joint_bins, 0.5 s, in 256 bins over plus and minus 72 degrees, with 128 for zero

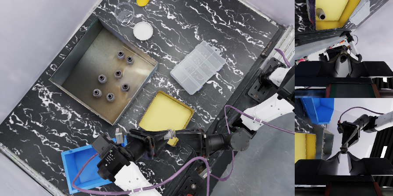R joints 84 106 43 66 43 -106, 182 114 201, 75 67 2, -19 18 97, 27. L joints -5 96 78 -83 48 -34, 223 146 207, -20 -74 -65, 60 -61 51, 27. Camera 274 166 1027, 8 -11 -99, -80 -59 0

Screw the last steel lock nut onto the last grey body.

127 115 131 109 127 208 0 128 128 128 128 128 128 0
